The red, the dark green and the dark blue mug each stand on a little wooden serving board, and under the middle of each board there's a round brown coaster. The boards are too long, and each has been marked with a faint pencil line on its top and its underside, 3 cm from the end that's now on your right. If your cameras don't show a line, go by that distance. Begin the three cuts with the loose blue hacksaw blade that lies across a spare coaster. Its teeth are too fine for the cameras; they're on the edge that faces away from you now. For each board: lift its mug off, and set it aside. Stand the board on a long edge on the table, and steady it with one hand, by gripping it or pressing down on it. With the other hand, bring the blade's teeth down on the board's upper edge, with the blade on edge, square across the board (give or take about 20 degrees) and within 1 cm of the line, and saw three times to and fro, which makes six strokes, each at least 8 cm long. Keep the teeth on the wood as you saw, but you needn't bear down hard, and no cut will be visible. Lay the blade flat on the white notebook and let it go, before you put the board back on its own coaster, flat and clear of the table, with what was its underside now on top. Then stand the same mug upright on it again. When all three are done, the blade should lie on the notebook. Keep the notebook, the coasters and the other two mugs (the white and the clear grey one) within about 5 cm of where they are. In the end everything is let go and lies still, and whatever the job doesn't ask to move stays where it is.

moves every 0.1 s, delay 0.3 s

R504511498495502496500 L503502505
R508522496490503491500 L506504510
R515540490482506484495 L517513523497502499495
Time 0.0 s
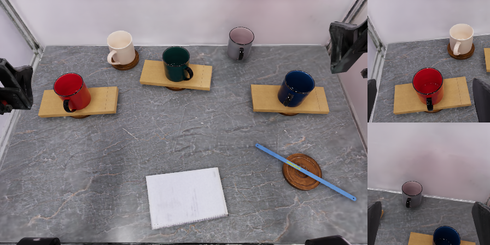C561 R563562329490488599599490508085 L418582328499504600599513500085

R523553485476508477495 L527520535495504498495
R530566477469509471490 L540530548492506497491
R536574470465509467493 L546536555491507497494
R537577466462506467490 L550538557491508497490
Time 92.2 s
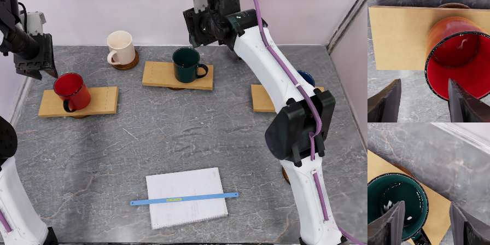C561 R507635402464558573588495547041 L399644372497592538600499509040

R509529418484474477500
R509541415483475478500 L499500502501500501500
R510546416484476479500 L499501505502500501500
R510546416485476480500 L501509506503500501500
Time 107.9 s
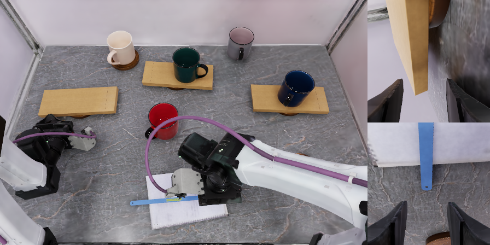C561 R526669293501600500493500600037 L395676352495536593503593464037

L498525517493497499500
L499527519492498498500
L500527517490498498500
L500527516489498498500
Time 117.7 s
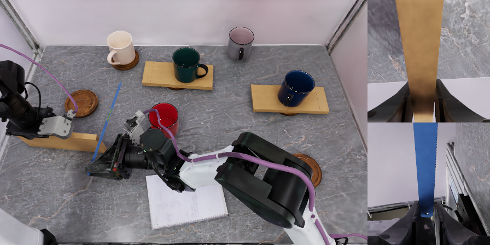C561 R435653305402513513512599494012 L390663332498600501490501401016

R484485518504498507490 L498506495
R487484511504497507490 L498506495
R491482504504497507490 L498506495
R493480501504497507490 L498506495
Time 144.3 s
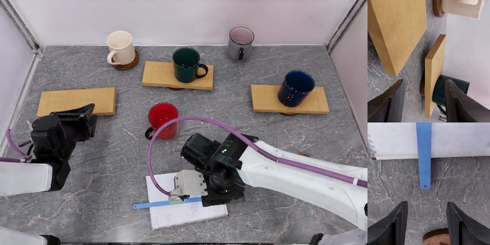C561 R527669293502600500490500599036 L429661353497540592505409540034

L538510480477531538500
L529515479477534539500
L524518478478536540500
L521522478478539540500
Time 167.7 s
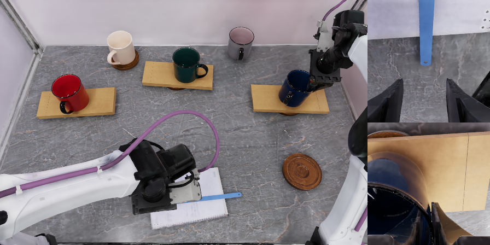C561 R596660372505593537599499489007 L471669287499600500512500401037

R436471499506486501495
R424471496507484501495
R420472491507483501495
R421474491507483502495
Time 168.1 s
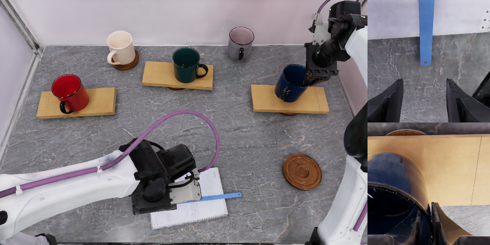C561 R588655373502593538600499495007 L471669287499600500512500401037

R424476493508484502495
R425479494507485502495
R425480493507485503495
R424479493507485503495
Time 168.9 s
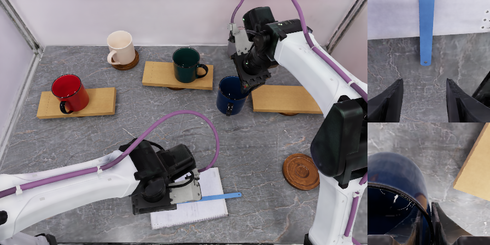C561 R538653364487593534593500536007 L471669287499600500512500401037

R426495492500486502495
R433499495501487502495
R439499497502489503495
R456503501504493504495
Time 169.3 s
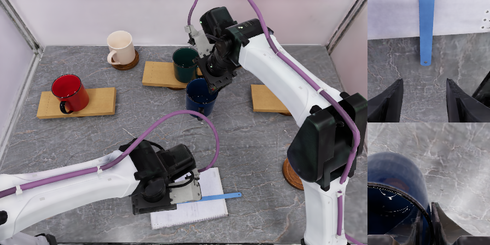C561 R513650362479591535585499553007 L471669287499600500512500401037

R469507505505495504495
R484512506504498504495
R491517509504500504495
R496520507502501503495
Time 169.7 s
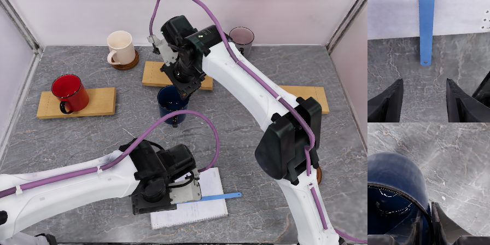C561 R495654359474591532577499564007 L471669287499600500512500401037

R497515506502500503495
R497509507503500503495
R497508507503501503495
R499509505502501502495
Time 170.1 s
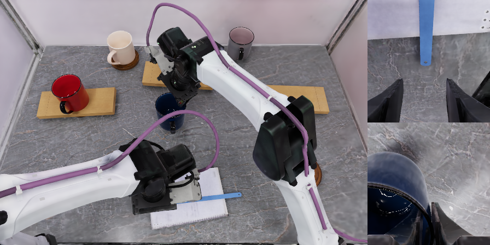C561 R494661358475592530576500565007 L471669287499600500512500401037

R500509503501501501495
R501507503
R501506503501501501495
R501505504
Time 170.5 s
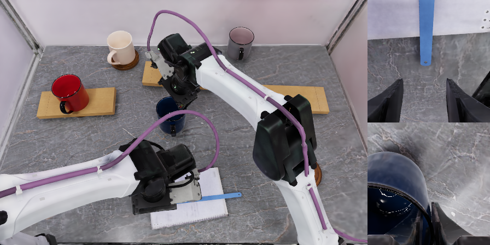C561 R494665358475592529576500565007 L471669287499600500512500401037

R500500505
R499499505
R499499505
R500499505
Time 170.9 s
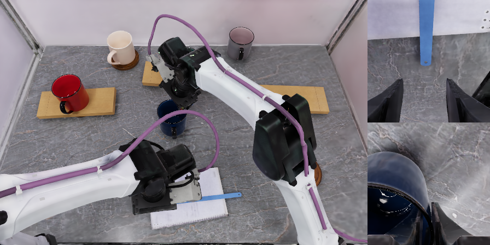C561 R494668357476593528576500565007 L471669287499600500512500401037

R500499505
R500498505
R500497504
R499496503
R499496501
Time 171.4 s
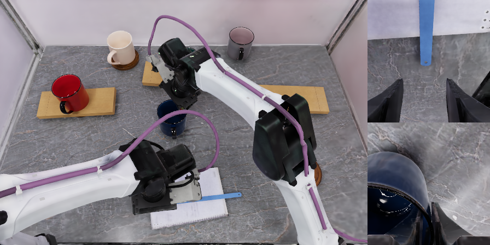C561 R494668358476593529576500565007 L471669287499600500512500401037

R500496500
R500496500
R500496500
R500496500
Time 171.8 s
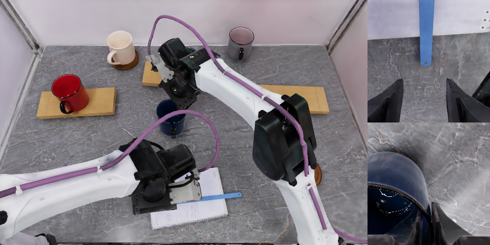C561 R494668358475592530576500565007 L471669287499600500512500401037

R500496500
R500496500
R500496500
R500496500
R500496500
R500497500
R500497500
R500497500
R500497500
R500497499
R500497499
R499497500
R499498500
R499499500501499500514
hold
R500500500501499500520
R500505499500500499510
R501511499499500498521
R502515498498500498516
R502516498498499497511
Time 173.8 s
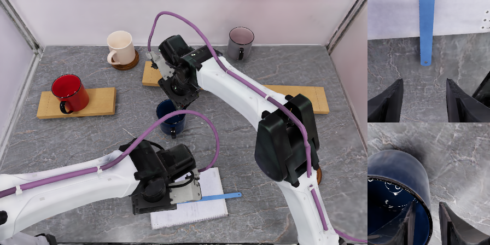C561 R493665359474591531576500565024 L471669287499600500512500401037

R502516498498499497500
R502516498498499497500
R502515498498499497500
R502512498499499498500
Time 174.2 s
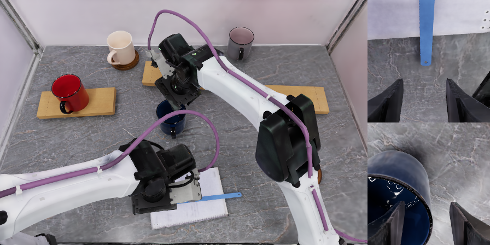C561 R493665359473591532577500564042 L471669287499600500512500401037

R502508498
R503496498501500500500
R502481499504500502500
R503466498506500504500
R503449497508500506500
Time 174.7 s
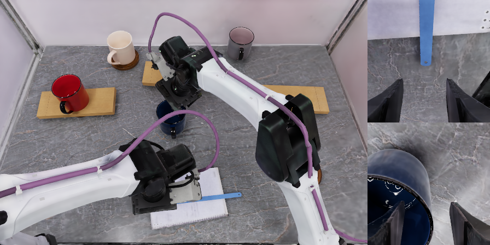C561 R493666358474591531577500564042 L471669287499600500512500401037

R502440500510501508500
R502440499509503508500
R504453501507510510500
R506465502504517512500
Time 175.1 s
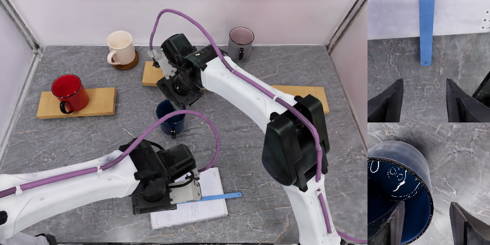C561 R494660357472590534577500564042 L471669287499600500512500401037

R511475504503528518496
R514478508504536524500
R522482510505543530495
R527480515507547534500
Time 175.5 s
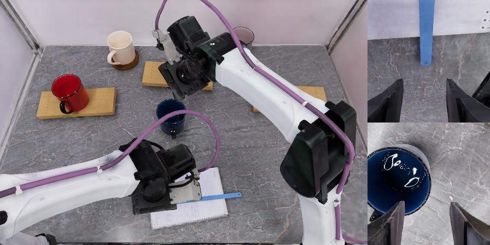C561 R495646357466584542581504558042 L471669287499600500512500401037

R537484517509548536500
R544487518510548537500
R552491517511546538500
R557492517512545539500
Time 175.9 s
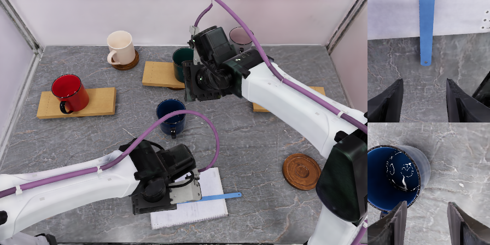C561 R504646354467577554594524523037 L471669287499600500512500401037

R560492518515543539500
R561491517516542540500
R560489517519539540500
R561488516520538540500
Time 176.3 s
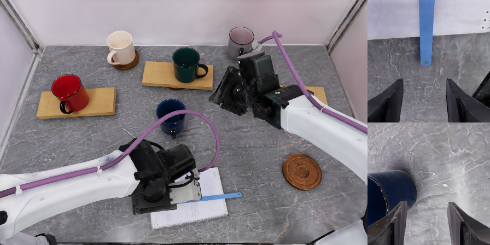C561 R523651354473567570583553482037 L471669287499600500512500401037

R561488513522535539500
R562489511523533538500
R555492508521528532500
R549496507518524527500
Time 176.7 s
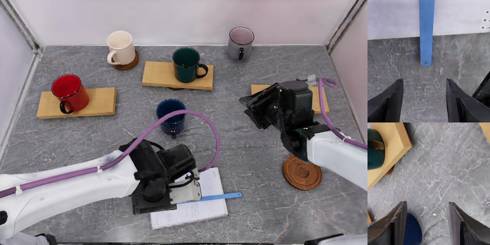C561 R545657354486553584548577458037 L471669287499600500512500401037

R533504505511516519500
R523509502506511513500
R510504503505505507500
R504501503504502504500
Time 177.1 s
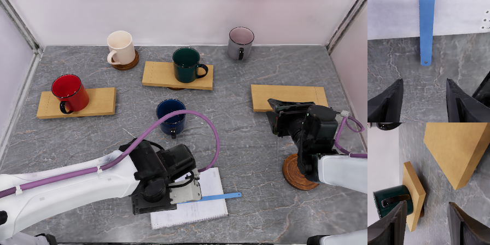C561 R564660354502541591509591459037 L471669287499600500512500401037

R501499503503501502500
R501500503
R501502502
R501503502
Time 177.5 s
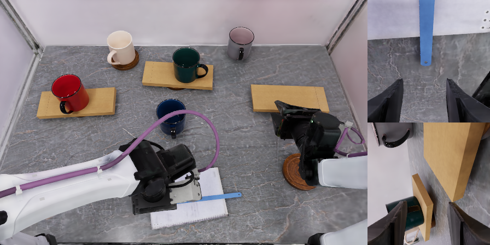C561 R568662354504538592499593462037 L471669287499600500512500401037

R501504501
R501503501
hold
hold
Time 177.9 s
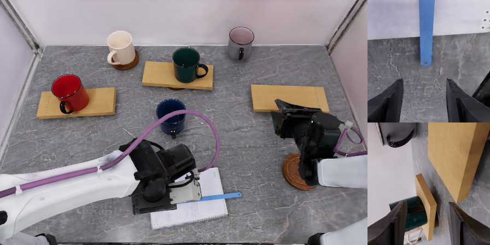C561 R568661355504537593499593463037 L471669287499600500512500401037

hold
hold
hold
R500499502503500500500
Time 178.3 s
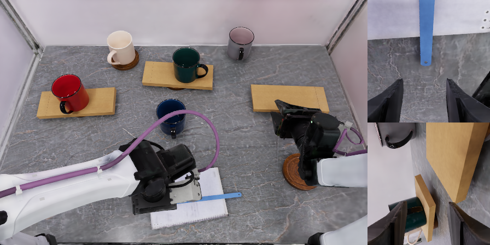C561 R568662355505537593498593463037 L471669287499600500512500401037

R501498504506500499500
R501509504506500500500
R501518503506501500500
R500523502504501500500
R500522501503500500500
R500512502504500499500
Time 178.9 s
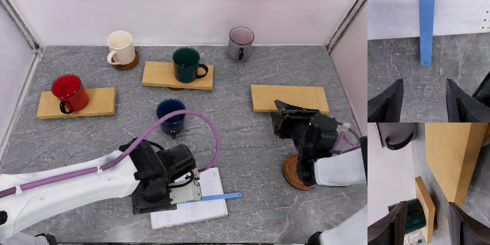C561 R568665356505535594498594465037 L471669287499600500512500401037

R500508503505500499500
R500509504503500499500
R500513505
R500518508498500500500
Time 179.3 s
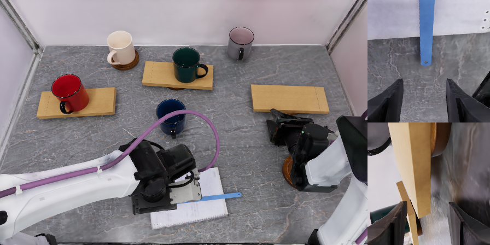C561 R568675355505536593497593464037 L471669287499600500512500401037

R500524512495500500500
R500526516492500500500
R500528518490500501500
R500528516488500501500
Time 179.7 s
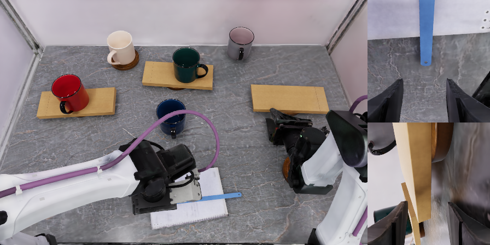C561 R568675357505529595498596471035 L471669287499600500512500401037

R500528515487500502500
R500522509487500502500
R499514505488500502500
R498509501490500502500
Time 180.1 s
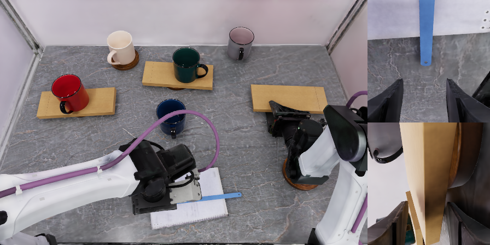C561 R569675365505527596499596473035 L471669287499600500512500401037

R498503500491500501500
R498502500493500501500
R499502501494500501500
R499502501496500500500
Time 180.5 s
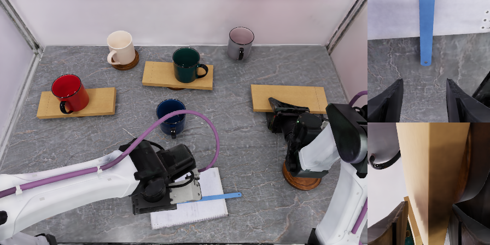C561 R569676367505530595498595470035 L471669287499600500512500401037

R499501501496500500500
R498502501496500500500
R498502501496500500500
R499502501497500500500
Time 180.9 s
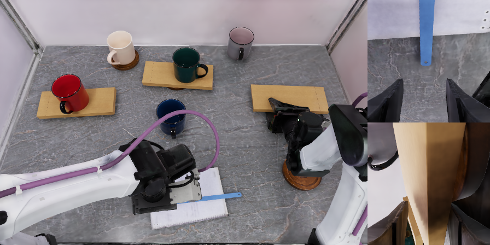C561 R569676367505533594497595468035 L471669287499600500512500401037

R499502501
hold
hold
hold
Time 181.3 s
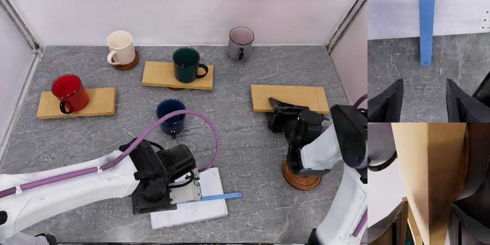C561 R569676367505535594497594466035 L471669287499600500512500401037

hold
hold
R500494502502500499500 L499503501500501499500
R500488504504500500500 L498507501501501498500
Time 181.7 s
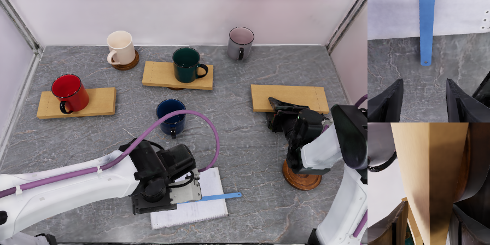C561 R569676367505535593497594465035 L471669287499600500512500401037

R500483506506500500492 L494514500
R500477507507500500492 L488521498501502499500
R500473508508499500486 L487525496
R500467509509500499491 L490526498
R500461511510500499485 L494522499500501500500
R500461512509500499489 L495520500
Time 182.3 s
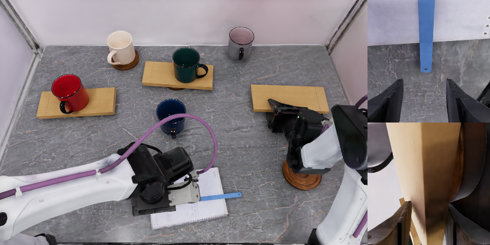C561 R569676367505537593497593463028 L470672286501600501511501401037

R501457512508500499487 L493517499498500502500
R501456510507499499491 L491516497498500504500
R500449507507498496485 L490514497497500504500
R500439506508497493485 L489512497497500505500
